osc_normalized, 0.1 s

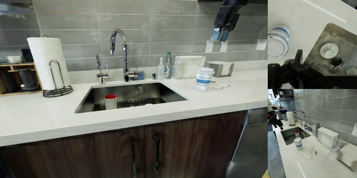R 386 -12 264, 19 7 -98, -16 99 4, 88. Camera 117 520 231, 85 -42 -32, -46 -89 -4

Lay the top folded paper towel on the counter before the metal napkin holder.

[0.064, -0.068, -0.008, -0.039, -0.019, 0.057, -1.00]
